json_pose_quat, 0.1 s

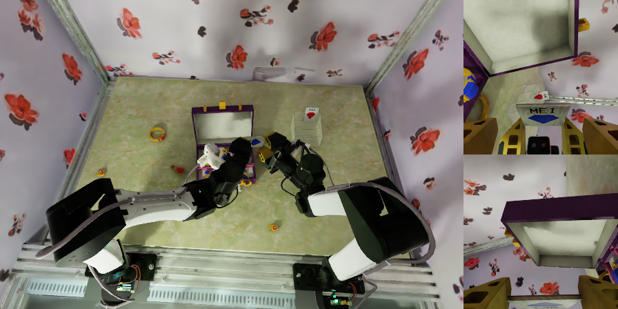R 371 -103 141, 76 65 -6, -20 15 -97, 47. L 331 -35 159, 92 -31 -24, 20 -17 97, 63. Camera -21 -15 784, 47 2 -88, 6 -100 1
{"right": {"position": [0.371, -0.103, 0.141], "rotation": [0.653, -0.619, 0.383, -0.207], "gripper": 0.047}, "left": {"position": [0.331, -0.035, 0.159], "rotation": [0.482, 0.662, 0.428, 0.382], "gripper": 0.063}}

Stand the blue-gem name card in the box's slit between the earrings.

{"right": {"position": [0.371, -0.104, 0.143], "rotation": [0.654, -0.619, 0.382, -0.209], "gripper": 0.042}, "left": {"gripper": 0.064}}
